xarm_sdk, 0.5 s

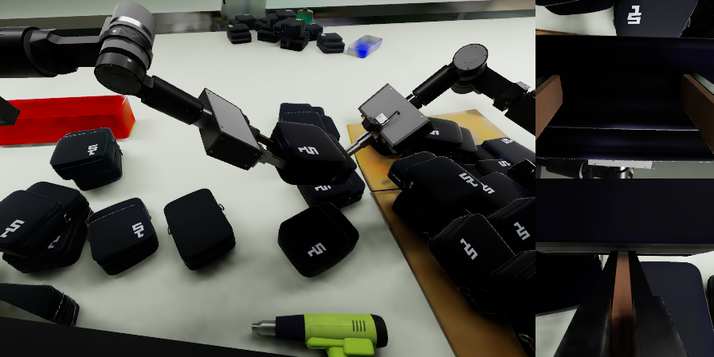R 613 -132 202, -26 68 -68, 91 41 7, 0. L 526 40 264, 33 -66 -67, 90 44 0, 61. Base. Head 6 47. Camera 132 8 612, 68 8 -73, 11 -99 0
right.set_servo_cartesian([613.4, -131.5, 202.2, 174.2, -46.6, 118.7])
right.set_gripper_position(0)
left.set_servo_cartesian([526.3, 40.0, 263.9, 179.9, 47.7, 116.1])
left.set_gripper_position(704)
base.move(0.0, 0.0, 0.0)
head.move(6.0, 47.0)

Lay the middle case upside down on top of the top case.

right.set_servo_cartesian([617.4, -127.5, 216.4, 173.5, -50.0, 114.4])
left.set_servo_cartesian([546.3, 47.9, 285.5, 179.7, 51.0, 110.7])
left.set_gripper_position(699)
base.move(0.0, 0.0, 0.8)
